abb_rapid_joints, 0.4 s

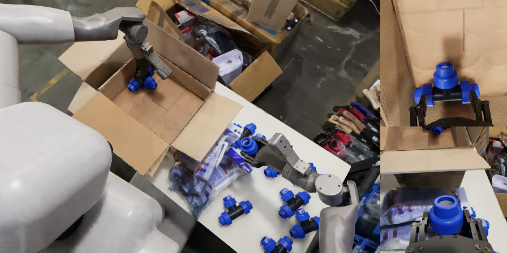R joints 59 83 -83 -94 52 -10 54, 382 -243 319, 21 82 -53, 98 -20 7, 56. L joints -104 38 127 -81 -31 27 -62, 474 241 250, 0 0 -100, -99 11 0, 71. Camera 108 -176 1058, 30 18 -94, 50 -86 0
T_ROB_R: MoveAbsJ [58.7,83.1,-82.7,-94.4,52.3,-10.2,54.4], vmax, fine, tool0;
T_ROB_R: g_MoveTo 56.1;
T_ROB_L: MoveAbsJ [-104.3,37.5,126.9,-81.3,-30.7,27.0,-62.2], vmax, fine, tool0;
T_ROB_L: g_MoveTo 71.3;

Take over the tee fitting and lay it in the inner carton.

T_ROB_R: MoveAbsJ [59.2,83.7,-78.9,-94.2,71.7,-7.1,59.9], vmax, fine, tool0;
T_ROB_R: g_MoveTo 15.0;
T_ROB_L: g_MoveTo 72.4;
